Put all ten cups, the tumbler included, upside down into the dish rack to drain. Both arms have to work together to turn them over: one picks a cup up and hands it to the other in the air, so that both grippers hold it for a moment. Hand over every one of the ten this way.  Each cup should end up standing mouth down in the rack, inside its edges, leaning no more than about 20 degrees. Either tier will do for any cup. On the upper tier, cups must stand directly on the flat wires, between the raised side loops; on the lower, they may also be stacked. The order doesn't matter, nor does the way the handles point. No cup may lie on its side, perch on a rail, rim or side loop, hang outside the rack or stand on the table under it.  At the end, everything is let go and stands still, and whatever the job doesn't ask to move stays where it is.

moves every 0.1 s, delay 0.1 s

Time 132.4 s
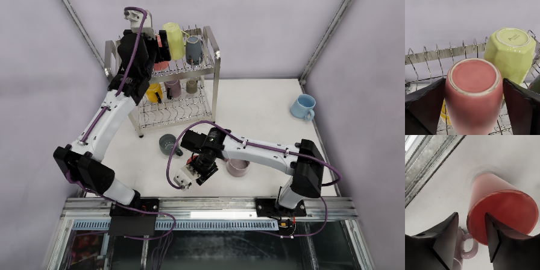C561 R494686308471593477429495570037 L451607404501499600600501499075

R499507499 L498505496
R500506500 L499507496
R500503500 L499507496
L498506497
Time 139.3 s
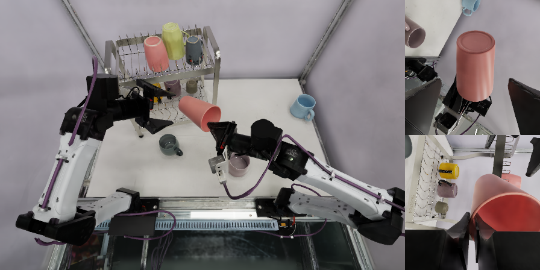C561 R499633330409521536484403515006 L471623340570549552519417553090

L500499498
R500502499 L500496498
L500497499
L500498500
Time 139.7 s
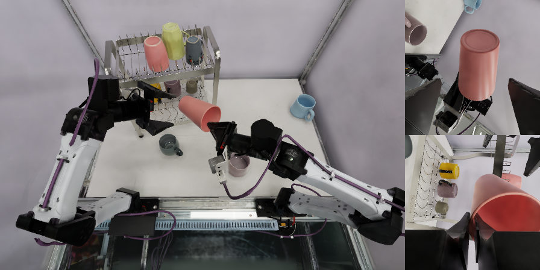C561 R499633330409521536484403515006 L471623339571549551519418554090

hold
L500499502
L500500502
hold
hold
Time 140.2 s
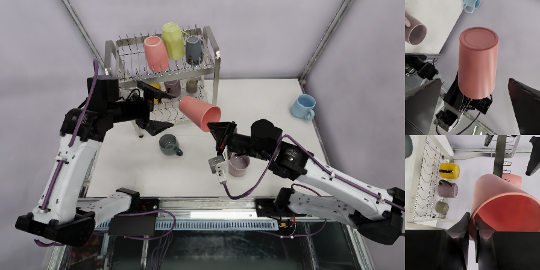C561 R499633330409521536483403515006 L471623339571549551519418554090

hold
hold
hold
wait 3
L503498508502499501500
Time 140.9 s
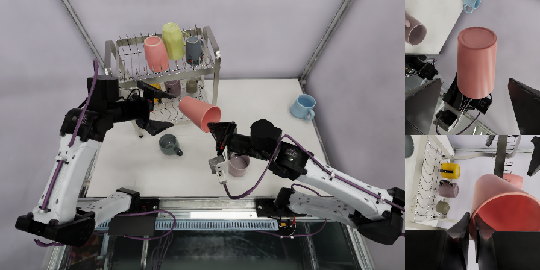C561 R499633330409522536483403516006 L471623339571549551518418553090

L506496515505498501500
L516500520504498500500
L523503524504498500500
L527508524503498499500
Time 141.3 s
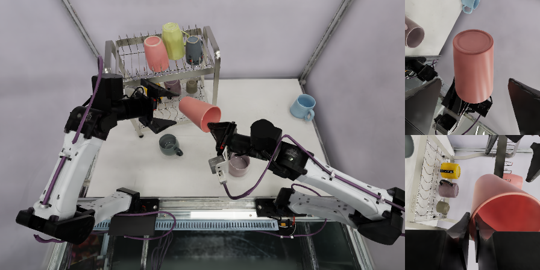C561 R499633330409522536483403516006 L475623342572548551520416551090

L526512524502497499500
L517510521501495499500
L513506519502495500500
L511503517502495500500
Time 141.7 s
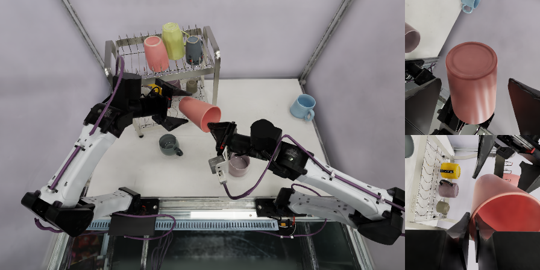C561 R499633330409522536483403516006 L483628347572548550519416551090

L511504515502496500500
L508504512501497500500
L506505511501497500500
L505504510501497500500
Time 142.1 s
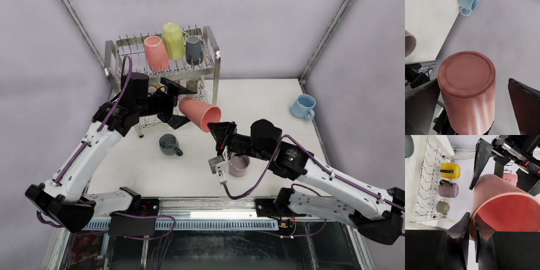C561 R499633330409522536483403516006 L486629349572547551519416551090

L504504508
L503505505499499501500
L501506502498499501500
L500507499496500501500
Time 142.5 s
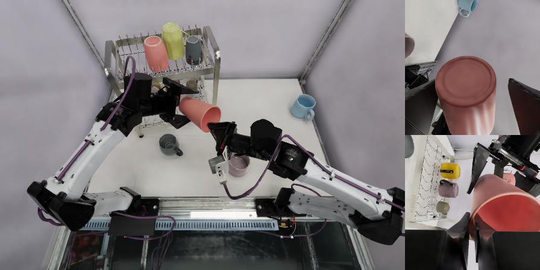C561 R499633330409522536483403516006 L488630350572547552518416551090

L500506497496501501500
L500506497496501501500
L500506497497501501500
L500506497497501501460
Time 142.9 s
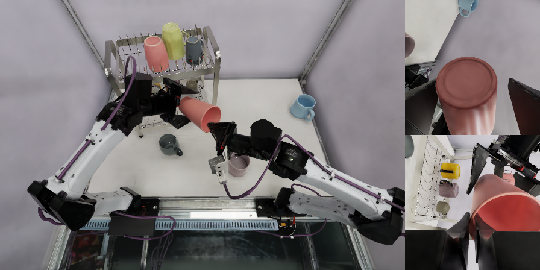C561 R499633330409522536483403516006 L488630350572547551518416551090

L500506497497501501460
L500505497497501501460
R499502499 L500503499498500501460
R499502499 L500503499498500501460
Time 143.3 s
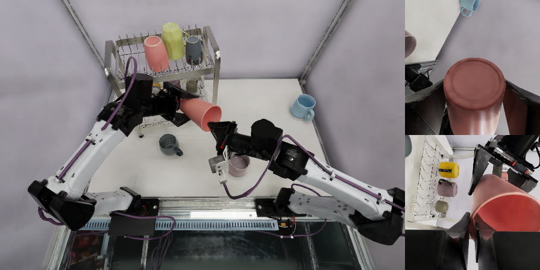C561 R499633330410521537484403515006 L488631349572548551519417552068

R499502499 L500503499498500501460
R499502500 L499502499
L499502499
hold
